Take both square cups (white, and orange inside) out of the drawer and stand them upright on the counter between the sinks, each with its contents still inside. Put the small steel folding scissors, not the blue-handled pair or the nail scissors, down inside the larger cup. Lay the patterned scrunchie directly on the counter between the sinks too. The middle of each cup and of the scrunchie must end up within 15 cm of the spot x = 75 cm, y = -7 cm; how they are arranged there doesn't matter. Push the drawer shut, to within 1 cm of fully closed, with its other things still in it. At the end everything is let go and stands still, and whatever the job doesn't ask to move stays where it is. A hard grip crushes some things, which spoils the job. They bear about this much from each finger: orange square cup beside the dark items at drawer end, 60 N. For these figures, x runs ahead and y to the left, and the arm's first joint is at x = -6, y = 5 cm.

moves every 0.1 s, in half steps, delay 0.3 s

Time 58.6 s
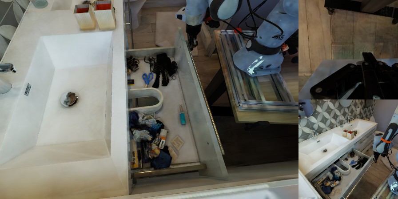C563 R558646400517598498510497401001e594480389

R336514481498502533500
R325512481498502535500
R323512480497502534500
R328510481497502534500
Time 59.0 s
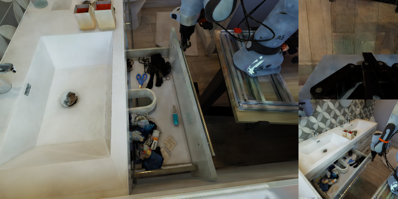C563 R544647400506600498511498401001e589482391

R335508482497502534500
R340508480497502534500
R348506478495502532500
R353502476495502532500
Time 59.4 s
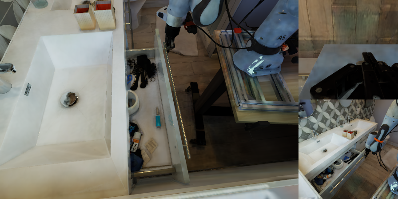C563 R516647397486599497511499401001e580489394

R367500476495502527500
R380498475497502523500
R400496478497502514500
R414496481498502510500
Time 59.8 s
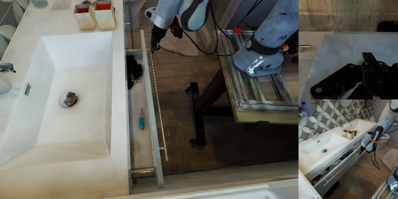C563 R498647396472596496512499401001e574494395

R437496484
R452496485
R466498485
R476500484
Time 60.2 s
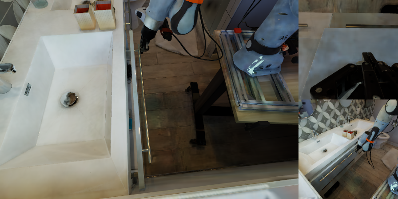C563 R485646394465594496512500401001e569498395

R480502483
R479502481
R476502481
R473500481
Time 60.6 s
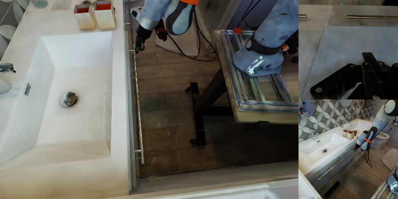C563 R480645395464593496512500401001e568499395

R473496481500502497500
R476494481
R482494481
R487494484
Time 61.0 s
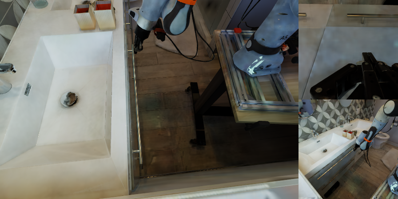C563 R478645394465594496512500401001e567500394

R492496486
R490494487
R490494487
R490494487
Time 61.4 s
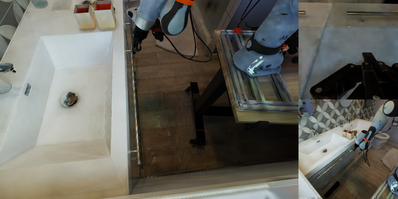C563 R477645394465594496512500401001e566500394

R490494487
R492494489
R492492491
R492492494
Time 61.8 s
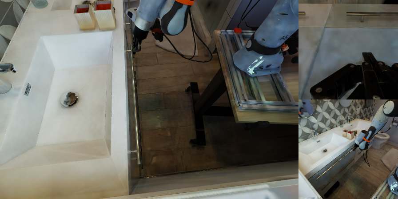C563 R477646393467594496511500401001e566500394

R490490496
R492490497
R520486500501500501514
R551480503500500500506
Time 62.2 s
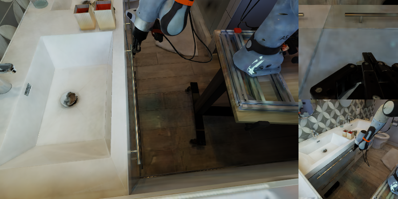C563 R477646393467594496510500401001e566500393

R571468504501500499523
R589460505500500494514
R596458510500500492536
R595458514500500489527
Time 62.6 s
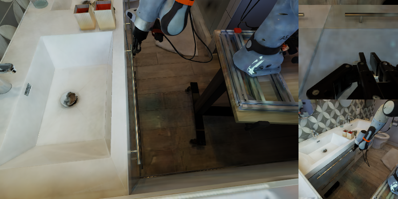C563 R479644392467594497510500401014e568498393

R592462514502498487538
R590464512503498486529
R589466511503496486540
R588468510502496484531
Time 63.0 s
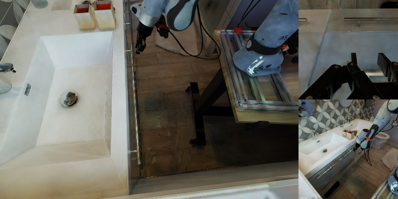C563 R485638393469595497509499400050e574492393

R576478509502496487522
R564488511502496490513
R554496509503494492500
R547502508501494493500
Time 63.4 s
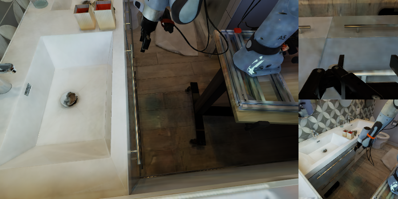C563 R490634393473596497508499400082e579489393

R542504506503494494500
R541504508501496496500
R535502507
R525498506
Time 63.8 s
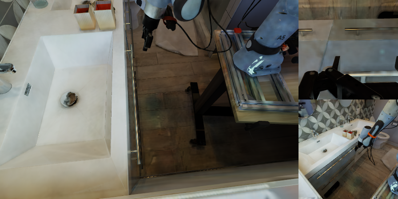C563 R493633393474597497509500400085e582487392

R511496503
hold
R494498497
R494500497
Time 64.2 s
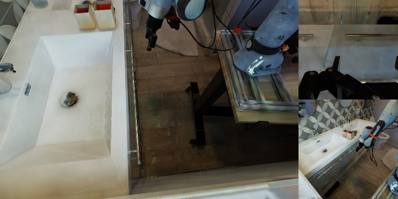C563 R498634395476597498510500401085e583486392

R496502499
R494502500
R494502500
R496502499
